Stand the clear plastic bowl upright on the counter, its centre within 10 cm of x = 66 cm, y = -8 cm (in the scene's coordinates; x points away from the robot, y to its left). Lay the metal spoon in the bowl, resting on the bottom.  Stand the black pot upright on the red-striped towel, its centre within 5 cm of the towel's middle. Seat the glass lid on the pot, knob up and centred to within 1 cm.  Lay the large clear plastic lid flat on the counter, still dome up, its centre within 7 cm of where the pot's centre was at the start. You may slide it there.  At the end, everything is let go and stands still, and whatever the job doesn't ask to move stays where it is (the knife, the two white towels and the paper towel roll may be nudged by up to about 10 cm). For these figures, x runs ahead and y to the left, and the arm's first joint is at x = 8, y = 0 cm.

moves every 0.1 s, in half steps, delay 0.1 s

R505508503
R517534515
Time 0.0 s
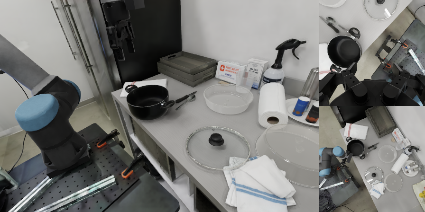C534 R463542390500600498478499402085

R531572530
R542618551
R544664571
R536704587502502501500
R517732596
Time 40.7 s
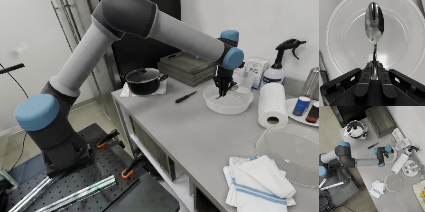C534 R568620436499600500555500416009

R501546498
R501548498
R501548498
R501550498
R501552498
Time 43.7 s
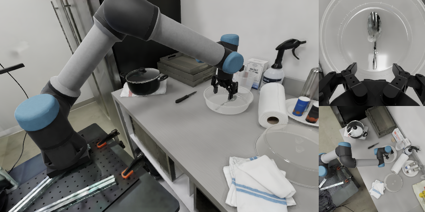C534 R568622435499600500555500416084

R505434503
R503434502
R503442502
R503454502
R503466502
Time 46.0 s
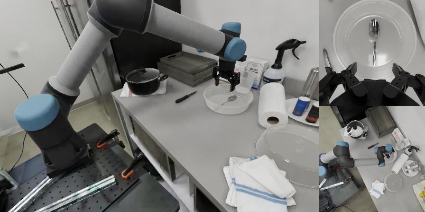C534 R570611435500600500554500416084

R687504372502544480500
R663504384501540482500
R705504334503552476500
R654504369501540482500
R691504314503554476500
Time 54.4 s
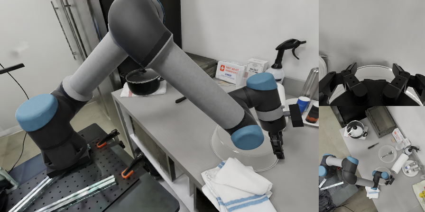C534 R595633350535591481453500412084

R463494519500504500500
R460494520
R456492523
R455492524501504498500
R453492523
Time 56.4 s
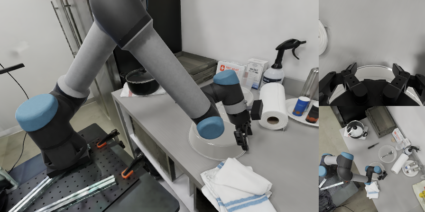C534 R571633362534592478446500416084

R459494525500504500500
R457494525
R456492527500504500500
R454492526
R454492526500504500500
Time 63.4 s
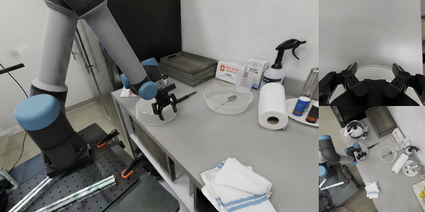C534 R494633415525591468422499437084

R491470511
R497458505
R501450503
R502446501
R503456499
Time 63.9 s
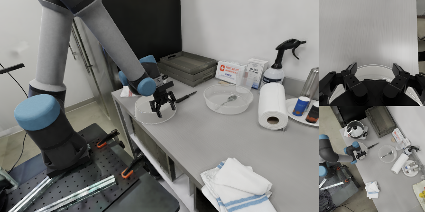C534 R492630417524592468422499438084

R504454500
R505454499
R505450499
R505446499
R505444499
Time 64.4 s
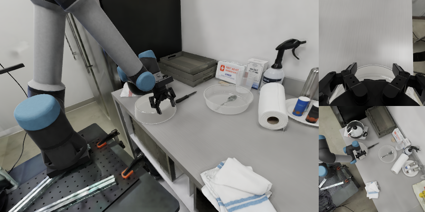C534 R493624417524592468422499438084

R505454499
R504466500
R504476500
R504484500
R502488501
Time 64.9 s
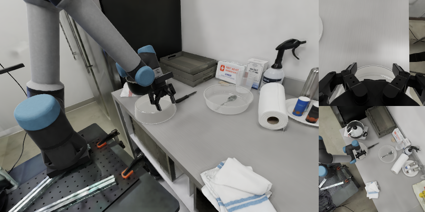C534 R493619416524592468422499438084

R502490501
R502492501
R502496501
hold
hold
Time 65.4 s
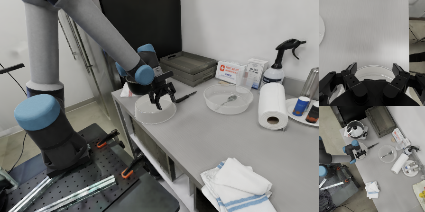C534 R493617416525591468422500438084

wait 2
R513504506503500502500
R554510519513500506500
R613516533526500511500
R681520544542500516500
R740518544554498519500
R702514533546498513500
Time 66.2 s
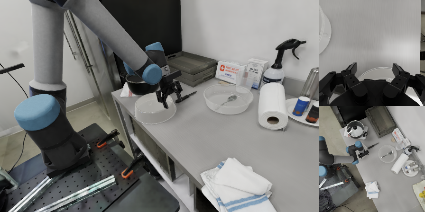C534 R505618420522595477422503438084

R726506520549496511500
R730500501550494507500
R728494490550494502500
R692494483542494500500
R634496483529496499500
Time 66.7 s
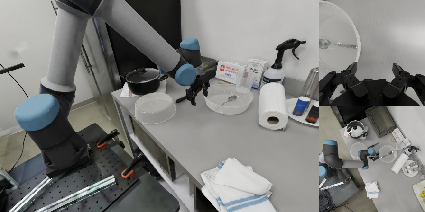C534 R539618423517598504423516439084

R580500487517498499500
R540504492509498501500
R519506495
R507508497
R503508499
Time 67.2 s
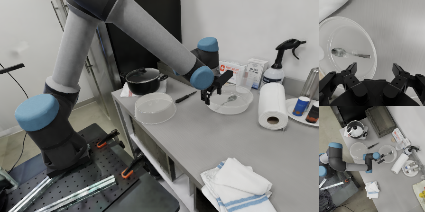C534 R553617421518597514424523439084

R500508500
R497506501
R497504501
hold
hold
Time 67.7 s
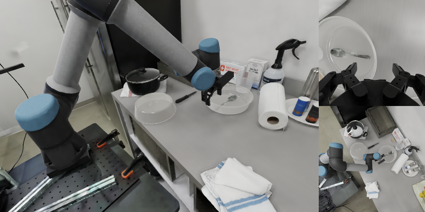C534 R553618421517598514424522439084

hold
hold
R502510501500500500460
R504522505500500500460
R506532506500500500460
R508538507
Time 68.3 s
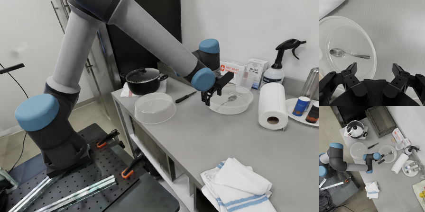C534 R553619421517598514424522439077

R510538506500500500466
R510536506498500499480
R510532506498500499491
R510530506498500499491
R509522505
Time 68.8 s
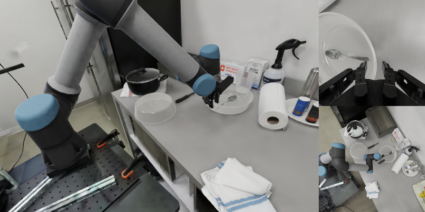C534 R554625422517598514424522439036

R507516504
R505510503
R503506502501500498464
R503504502501500498464
R502502501501500498464
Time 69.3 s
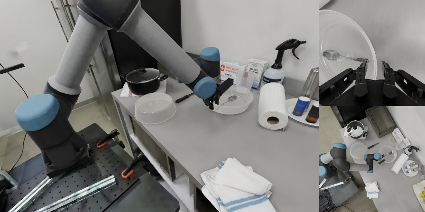C534 R555627423517598514424521439036

R502502501
R500502500500500500478
R500502500500500500493
R500490500
R500476500
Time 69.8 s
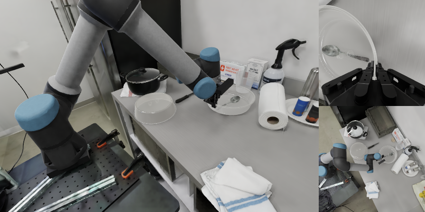C534 R555627423517598514424522439004

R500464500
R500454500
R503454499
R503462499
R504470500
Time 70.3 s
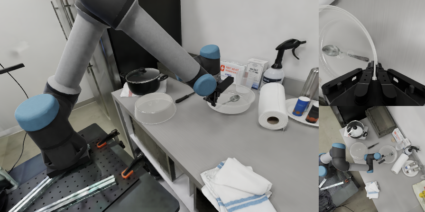C534 R554624423516598514424521439003

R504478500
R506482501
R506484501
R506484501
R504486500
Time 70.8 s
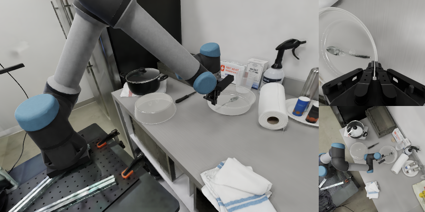C534 R554623423516598514424521439002

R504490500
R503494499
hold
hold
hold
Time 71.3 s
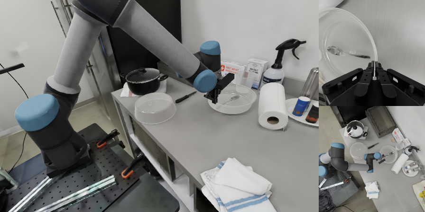C534 R555621423517598514424522439002

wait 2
R490502489
R466500463
R428500429
R386498394
R345498369
R314498360
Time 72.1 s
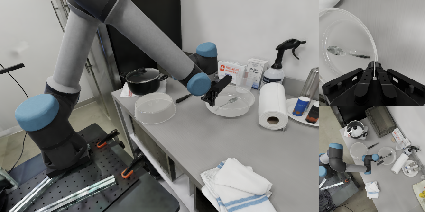C534 R548621415517598514424522439002

R299500365
R308500384
R343502412
R390502446
R432502469
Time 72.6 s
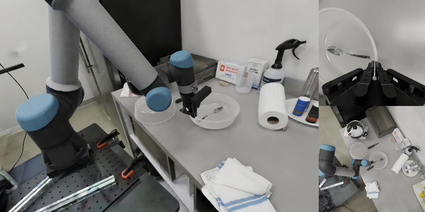C534 R522620397517598514424522439002

R463502484
R481502493
R489502498
R493502500
R495502501
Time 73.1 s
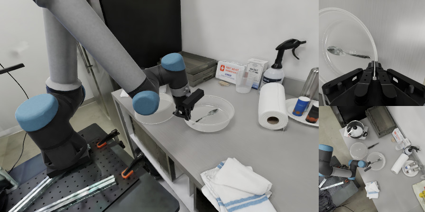C534 R516620394517598514424522439002

hold
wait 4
R503508499
R503514499
R503516499
R500518500
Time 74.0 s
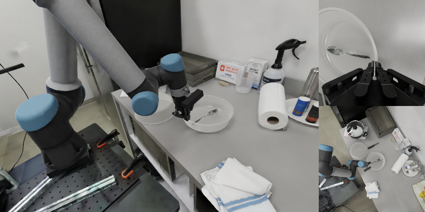C534 R515621394517597514424522439002

R500516500
R500516500
R498512499500500500523
R497510501501500503523
R497506501501500503523
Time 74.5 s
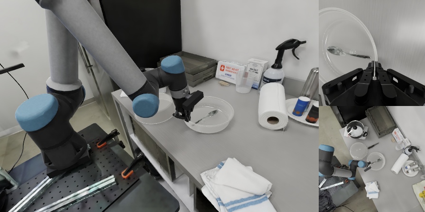C534 R515622394518597514424523439002

R497506501501500503523
R497492498499500502534
R496480495500500500525
R494468494500500500525
R494460491500500500524
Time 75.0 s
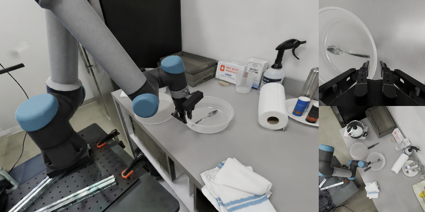C534 R515622394517598514424522439032

R491454492500500500510
R491452492
R489452491
R491452492
R492464493
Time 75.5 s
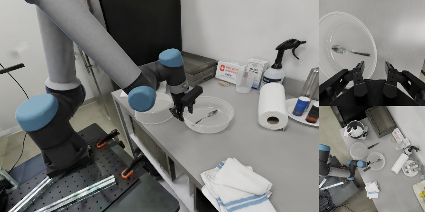C534 R514615393517597514424522439049

R493476496
R495486497
R497492498
R498496499
hold
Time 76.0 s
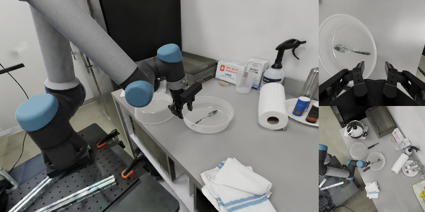C534 R513612392517597514424522439049

hold
hold
hold
hold
hold
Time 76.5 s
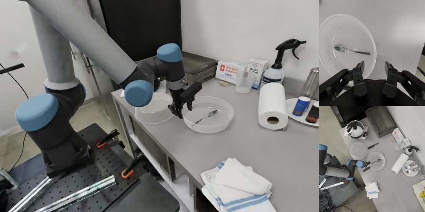C534 R513612392517597514424522439049

hold
hold
hold
hold
hold
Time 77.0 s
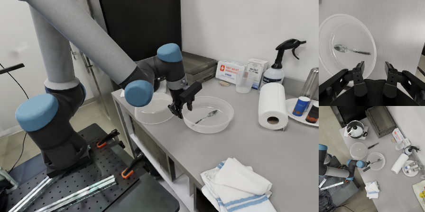C534 R513612392517597514424522439049

hold
hold
hold
hold
